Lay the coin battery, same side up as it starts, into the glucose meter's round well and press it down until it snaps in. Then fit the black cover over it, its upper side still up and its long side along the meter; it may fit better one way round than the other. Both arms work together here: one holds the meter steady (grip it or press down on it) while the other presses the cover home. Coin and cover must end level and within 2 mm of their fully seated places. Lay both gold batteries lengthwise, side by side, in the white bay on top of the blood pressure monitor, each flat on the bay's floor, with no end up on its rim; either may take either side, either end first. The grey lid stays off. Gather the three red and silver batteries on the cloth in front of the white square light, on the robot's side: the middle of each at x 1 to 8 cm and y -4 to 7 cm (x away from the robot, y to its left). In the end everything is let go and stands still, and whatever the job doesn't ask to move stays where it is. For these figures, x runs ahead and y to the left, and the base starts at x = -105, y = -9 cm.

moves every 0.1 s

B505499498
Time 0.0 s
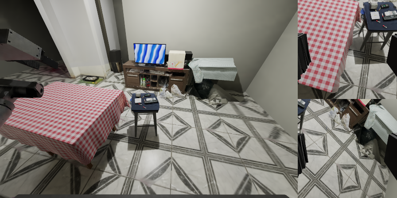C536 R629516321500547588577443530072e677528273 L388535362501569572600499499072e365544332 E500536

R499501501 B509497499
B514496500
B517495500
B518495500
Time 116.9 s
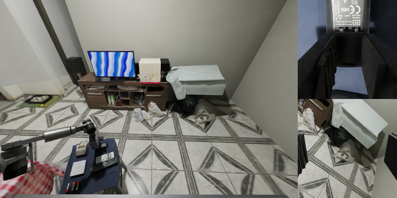C536 R628518321499547588577443530072e677530274 L394702365493600505537508407021e362602305 E500536

L500503500
L500503499
L500502499
L500502500
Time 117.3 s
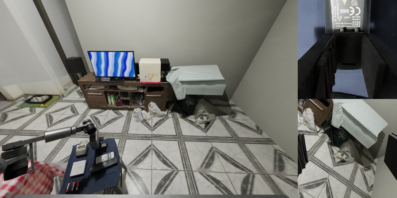C536 R628518321499547588577443530072e677530274 L394703365493600506537508407021e362602305 E500536

L500503500
L500503500
L500502500
L500501500
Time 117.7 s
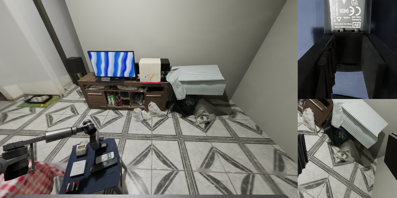C536 R628518321499547588577443530072e677530274 L394704365493600505537508407021e363602305 E500536

hold
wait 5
L500500501
hold
L500500502
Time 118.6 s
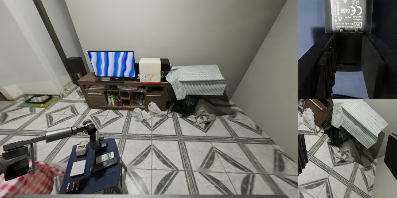C536 R628518321499547588577443530072e677530274 L394704365493600506537508407021e363602305 E500536

hold
hold
hold
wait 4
L500500500500500500514
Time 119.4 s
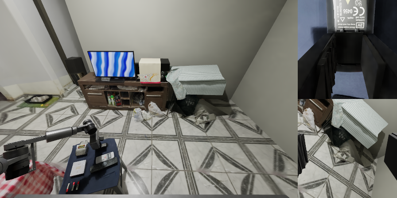C536 R628518321499547588577443530072e677530274 L394704366493600506537508407021e363602306 E500536

L500500499500500500508
hold
hold
hold
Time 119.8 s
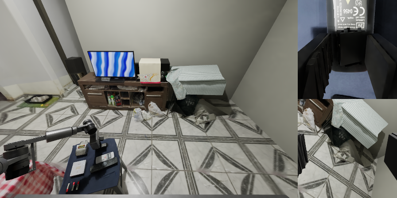C536 R628518321499547588577443530072e677530274 L394704366493600506537508407030e363602306 E500536

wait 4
L499495500
L499490500
L500489501500500500506
L500489501500500500506
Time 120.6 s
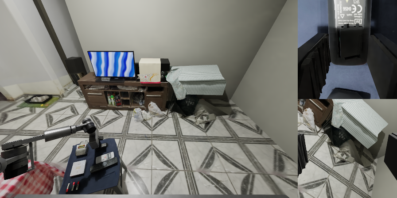C536 R628518321499547588577443530072e677530274 L394700365493600505537508407035e362601306 E500536

L500489500
L500489500
L500489500
L500489501
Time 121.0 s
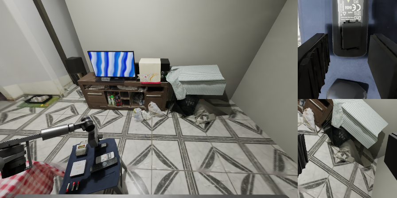C536 R628518321499547588577443530072e677530274 L394696365493600505536508407036e360599306 E500536

L500489501
L500489500
L500488500
L500488501
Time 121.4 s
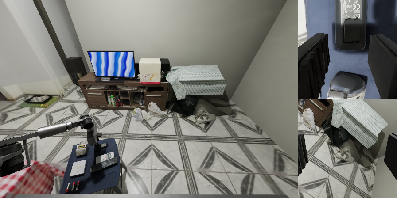C536 R628518321499547588577443530072e677530274 L394690365493600505536508407036e358598306 E500536

L500489501
L500489500
L500489500
L500489501
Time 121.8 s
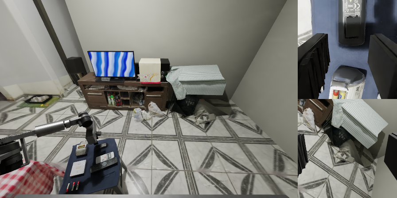C536 R628518321499547588577443530072e677530274 L394686365493600505537508407036e356596307 E500536

L500494501
hold
hold
hold
L505492501e501499502
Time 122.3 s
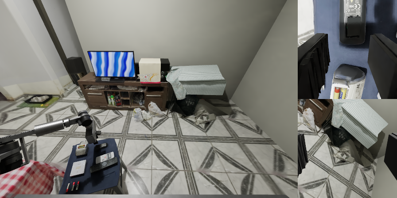C536 R628518321499547588577443530072e677530274 L394684365492600505537508407036e356595308 E500536

L516471505e506497508
L525450508e511495514
L528439508e513493517
L523443506e513493516
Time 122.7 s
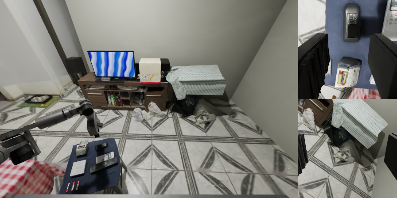C536 R628518321499547588577443530072e677530274 L401666367492600505537508407036e360593312 E500536

L514462504e509495510
L506485503e504498504
L502498501
hold
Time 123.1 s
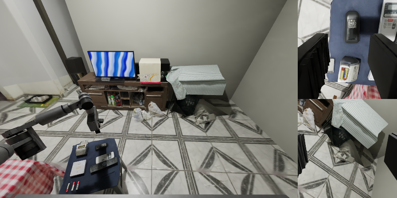C536 R628518321499547588577443530072e676530274 L405656369493600506537508407036e362592315 E500536

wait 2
B500505502
B499510504
B499514504
B498517505
B498518506
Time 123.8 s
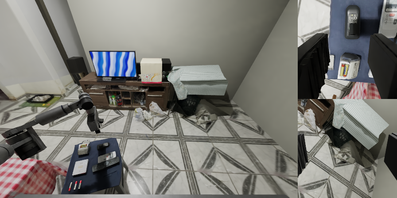C536 R627515319500547588577443530072e674527271 L404652370493600506536508407036e360588316 E500536

B498518506
B498518506
B498518506
B498518506
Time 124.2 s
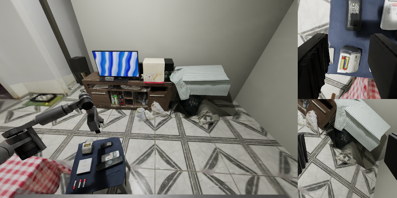C536 R626514320499547588577443531072e674526273 L403651368493600506537508407036e359587314 E500536

B498518506
B498518506
B498518506
B498518506
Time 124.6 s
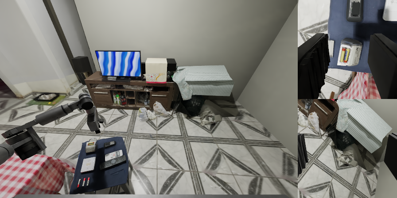C536 R629515319499547588577443530072e678527272 L407652367493600506537508407036e363589313 E500536

B498518506
B498519506
B498519506
B498519506
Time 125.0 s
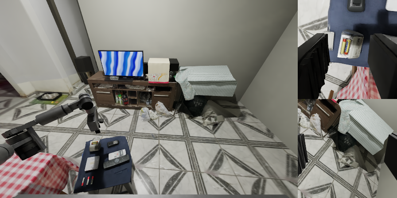C535 R628516320499547588577443531072e676528273 L405654367493600506537508408036e362590313 E500536

B498518506
B498518506
B498518506
B499518506
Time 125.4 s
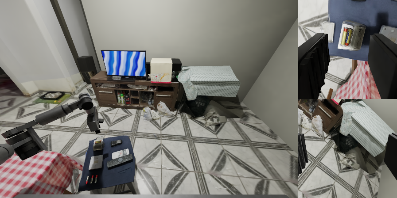C536 R630518321500547588577443530072e679530273 L408655369493600506537508407036e364591315 E500536

B499518506
B499518506
B499518506
B499518505
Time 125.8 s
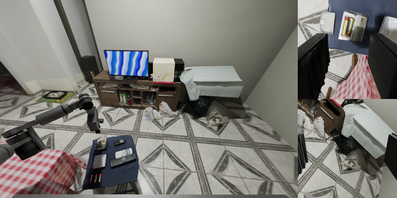C536 R629517319500547588577443530072e677529271 L406654367493600506537508407036e362590313 E500536

B499518506
B499518506
B499518506
B499518506
